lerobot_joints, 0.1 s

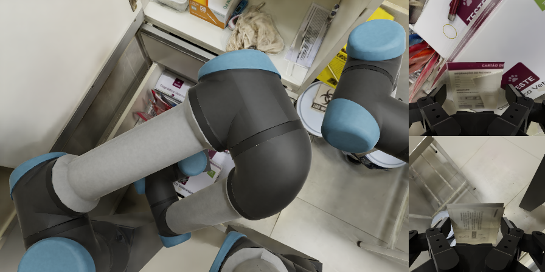R joints -198 -90 130 -123 -120 138, 354 -336 127, -26 -44 -86, -47 84 -29, 71. L joints -239 -21 144 -203 -77 9, 289 121 -251, 11 26 -96, -92 -33 -20, 85. Camera 151 2 758, 23 4 -97, 17 -99 0
{"right_j1.pos": -198.0, "right_j2.pos": -90.4, "right_j3.pos": 130.3, "right_j4.pos": -122.6, "right_j5.pos": -119.9, "right_j6.pos": 138.5, "right_grip.pos": 84, "left_j1.pos": -238.8, "left_j2.pos": -21.0, "left_j3.pos": 143.9, "left_j4.pos": -203.2, "left_j5.pos": -76.8, "left_j6.pos": 9.2, "left_grip.pos": 100}

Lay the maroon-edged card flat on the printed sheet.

{"right_j1.pos": -198.0, "right_j2.pos": -90.4, "right_j3.pos": 130.3, "right_j4.pos": -122.6, "right_j5.pos": -119.9, "right_j6.pos": 138.5, "right_grip.pos": 71, "left_j1.pos": -238.5, "left_j2.pos": -20.4, "left_j3.pos": 143.2, "left_j4.pos": -203.3, "left_j5.pos": -76.9, "left_j6.pos": 9.4, "left_grip.pos": 100}
